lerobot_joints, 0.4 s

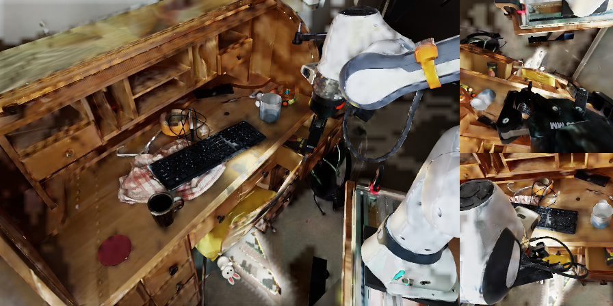R joints -17 -43 -18 -167 -14 128 -18, 264 -167 225, 5 -1 -100, 7 100 0, 88. Camera 297 453 750, 22 -68 -70, -95 -32 0
{"j1.pos": -17.0, "j2.pos": -43.4, "j3.pos": -18.1, "j4.pos": -167.3, "j5.pos": -14.3, "j6.pos": 128.4, "j7.pos": -18.5, "grip.pos": 100}

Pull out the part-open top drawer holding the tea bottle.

{"j1.pos": -20.0, "j2.pos": -31.6, "j3.pos": -25.4, "j4.pos": -163.4, "j5.pos": -17.0, "j6.pos": 136.4, "j7.pos": -24.1, "grip.pos": 100}
